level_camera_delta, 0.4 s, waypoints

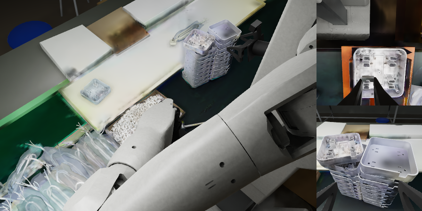R 313 740 828, -66 35 66, 71 0 71, 89. L 63 913 428, 16 96 -23, -70 -5 -71, 16. Camera 980, 0 82 58, 100 0 0

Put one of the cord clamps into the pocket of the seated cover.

R498498499 L517520486500501500495
